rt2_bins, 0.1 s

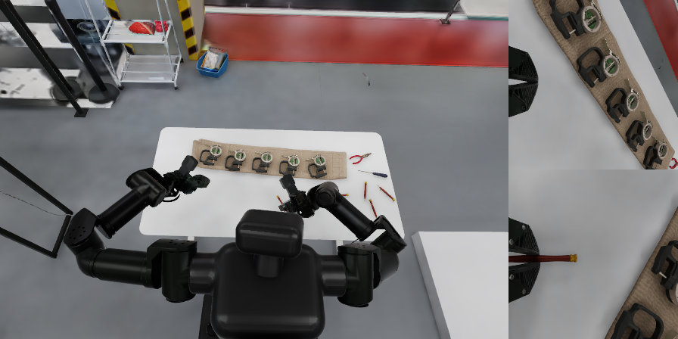R 394 -99 43, 37 21 -91, 51 -86 1, 10. L 469 249 122, 48 -48 -74, -70 -71 0, 0. Camera -153 37 1304, 50 0 -86, 2 -100 1

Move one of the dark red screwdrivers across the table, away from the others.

0 128 132 125 128 128 128 255 128 128 128 128 128 128 255
